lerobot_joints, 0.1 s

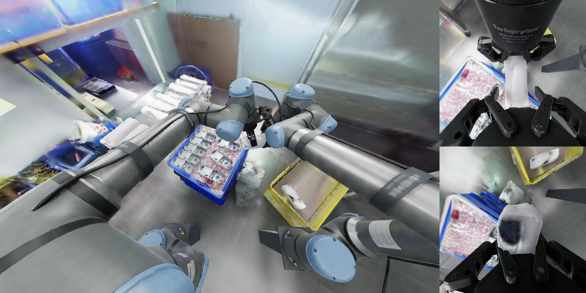R joints -65 -91 -111 -64 101 105, 475 -168 788, -4 20 -98, -99 -17 0, 58. L joints -112 -98 -99 -63 76 56, 461 -93 840, 6 -29 -96, -99 -17 -1, 84. Camera 86 43 1364, 53 4 -85, 2 -100 -3
{"right_j1.pos": -64.7, "right_j2.pos": -91.4, "right_j3.pos": -111.3, "right_j4.pos": -64.0, "right_j5.pos": 101.3, "right_j6.pos": 105.0, "right_grip.pos": 66, "left_j1.pos": -112.0, "left_j2.pos": -98.3, "left_j3.pos": -98.7, "left_j4.pos": -63.4, "left_j5.pos": 75.9, "left_j6.pos": 56.4, "left_grip.pos": 96}

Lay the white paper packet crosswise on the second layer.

{"right_j1.pos": -64.7, "right_j2.pos": -91.4, "right_j3.pos": -111.3, "right_j4.pos": -64.0, "right_j5.pos": 101.3, "right_j6.pos": 105.0, "right_grip.pos": 20, "left_j1.pos": -112.9, "left_j2.pos": -101.1, "left_j3.pos": -101.1, "left_j4.pos": -58.2, "left_j5.pos": 76.1, "left_j6.pos": 55.4, "left_grip.pos": 96}
